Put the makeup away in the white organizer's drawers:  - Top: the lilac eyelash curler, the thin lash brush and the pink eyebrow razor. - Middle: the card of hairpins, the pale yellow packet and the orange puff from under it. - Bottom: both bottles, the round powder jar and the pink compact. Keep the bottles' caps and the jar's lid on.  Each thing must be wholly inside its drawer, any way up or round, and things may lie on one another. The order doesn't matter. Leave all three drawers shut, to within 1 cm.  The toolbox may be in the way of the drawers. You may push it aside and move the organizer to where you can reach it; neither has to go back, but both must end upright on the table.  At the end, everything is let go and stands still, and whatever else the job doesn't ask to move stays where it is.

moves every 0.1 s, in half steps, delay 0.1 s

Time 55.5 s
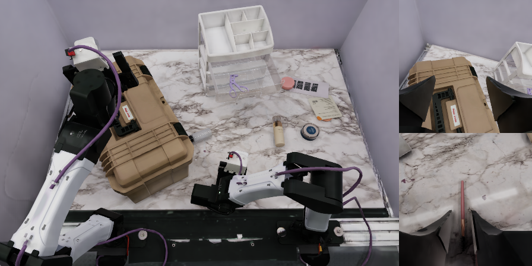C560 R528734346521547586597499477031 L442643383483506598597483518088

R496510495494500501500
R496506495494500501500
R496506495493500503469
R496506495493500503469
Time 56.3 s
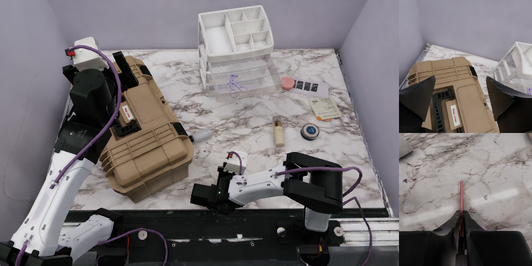C560 R527734346521547586597499477005 L442643383483506598597483518088

R499496494494502501496
R501486496
R498462492
R496440488
R493412478
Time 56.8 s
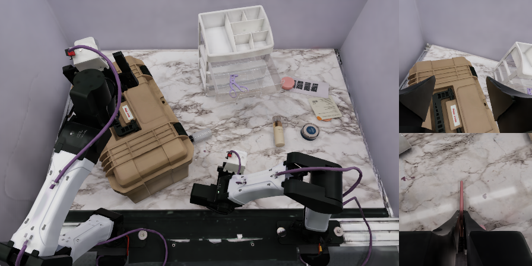C560 R528734345522550584597496477005 L442643383483506598597483518088

R489386473505500506496
R488398482509500508496
R497424493511502505496
R507454505512502504496
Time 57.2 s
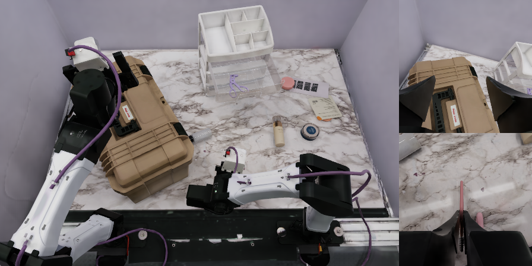C560 R525724341521554582597496478005 L442643383483506598597483518088

R504464508512502504496
R496466509513500506496
R493466510514500507496
R492466509513500509496
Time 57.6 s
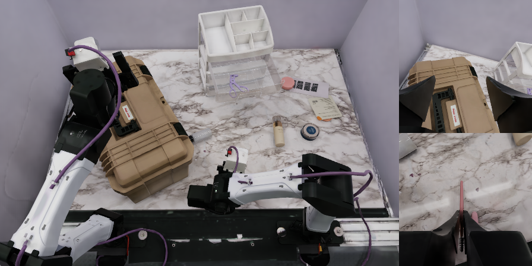C560 R527723340523554581597494476005 L442643383483506598597483518088

R490468510513500509496
R490474510511500505496
R494486508508500503496
R499496504
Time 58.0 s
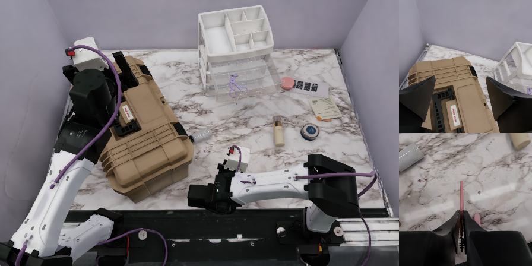C560 R526719341521550584597499476005 L442643383483506598597483518088

hold
R501506498
R501506498
R501506498
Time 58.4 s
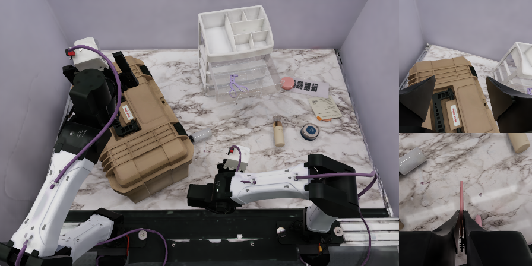C560 R526718341521549584597500476005 L442643383483506598597483518088

R501506498
R501506498
R501506498
R501506498
R503506499
R503506499
R501506498
R503506499
R503506499
R503504499
hold
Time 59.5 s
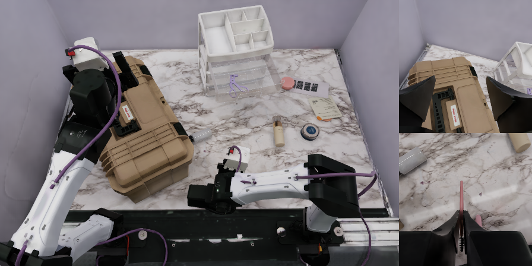C560 R526719341521549584597500476005 L442643383483506598597483518088

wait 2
R509464526494496498496
R517428553491494499496
R523392576487490501496
R525368587488486504496
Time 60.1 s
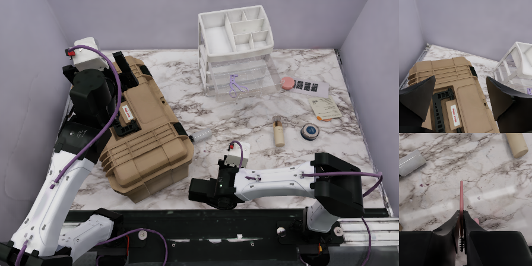C560 R528715345522551583597497477005 L442643383483506598597483518088

R513362584486476503496
R504366583484470501496
R505372584481464499496
R509374586481458499496
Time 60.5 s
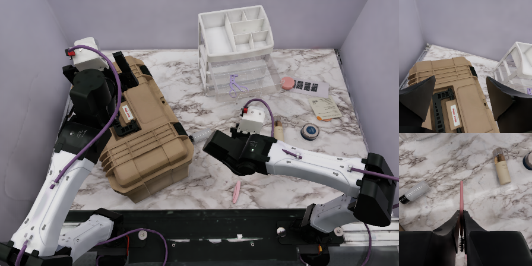C560 R535694361517557580598497481005 L442643383483506598597483518088

R514378592483452500496
R516380596484446501496
R510400592488444504496
R503424584489444502496
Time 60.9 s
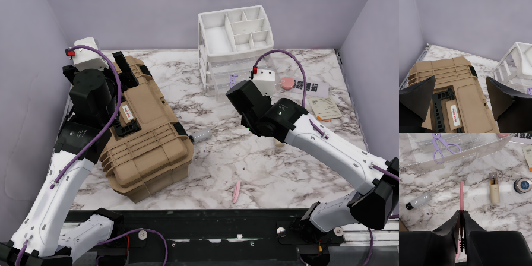C560 R542677377506564577600497495005 L442643383483506598597483518088

R498452577488444499496
R488470553490452500496
R492472558493454503496
R497470564497456505496
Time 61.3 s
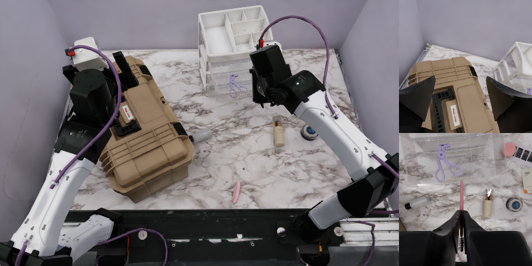C560 R545675386496570572599494511005 L442643383483506598597483518088

R504468583498454506496
R501470569501464506496
R497478568503462507496
R495484567503458507496
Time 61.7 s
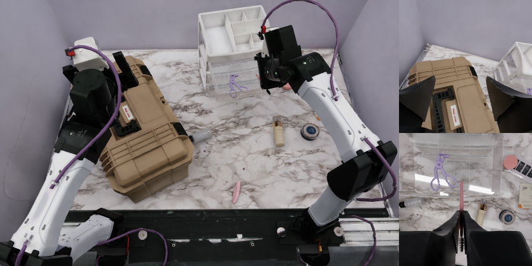C560 R548675397487573567597495525005 L442643383483506598597483518088

R498484584504454508496
R500482570507464507496
R498494567507458507496
R493500563509452508496
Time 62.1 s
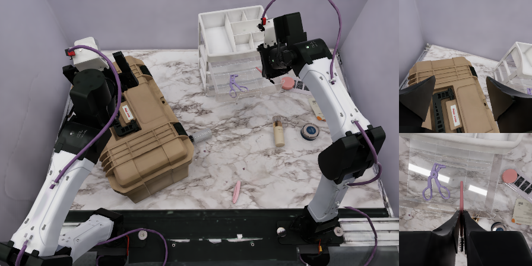C560 R552678408478576561592496539005 L442643383483506598597483518088

R483488554510456510496
R482500544510468510496
R482506529512480508496
R479508527513484509496
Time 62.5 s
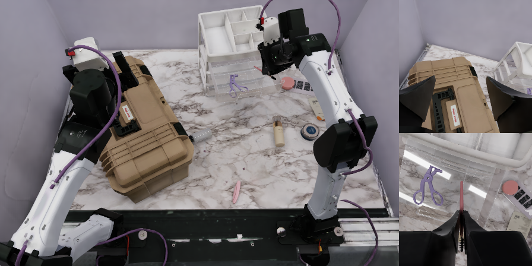C560 R552682414470577557586497551005 L442643383483506598597483518088

R476522532513488509496
R478518536515490510496
R478512539516492511496
R478504539516492511496
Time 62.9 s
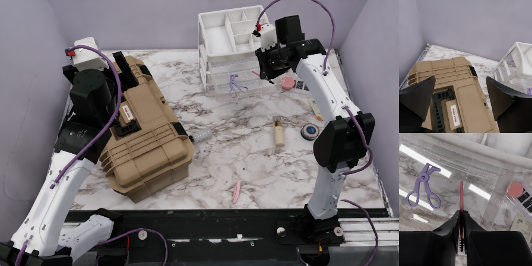C560 R551689414469578555585497553005 L442643383483506598597483518088

R479500537516492511496
R481498535515492510496
R480502532512492511496
R484504528510492510496
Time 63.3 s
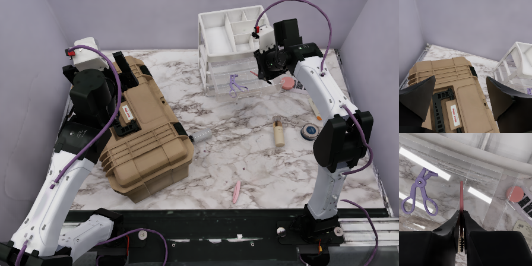C560 R551692417468576557585496553005 L442643383483506598597483518088

R484504528510492510496
R485502526510492510496
R483496525510494510496
R484496523509494508496
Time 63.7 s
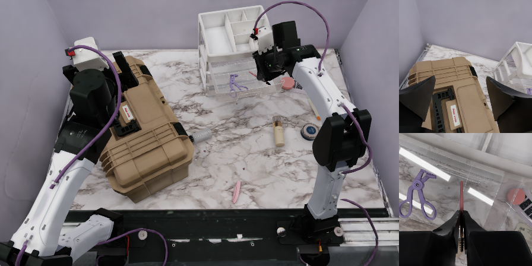C560 R550694418468575557585496553005 L442643383483506598597483518088

R486498520509494508496
R488498518507494507514
R488498518506494509513
R488496514506494509511
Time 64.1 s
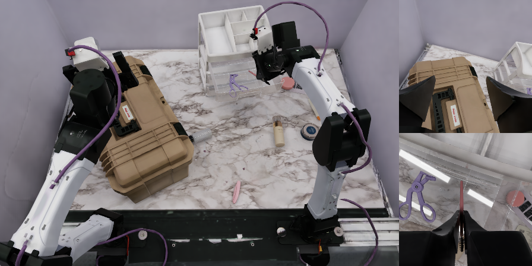C560 R550694419467575558585496553011 L442643383483506598597483518088

R488492514506494509500
R488488514507494507500
R487484515509494508500
R489484516509494508500
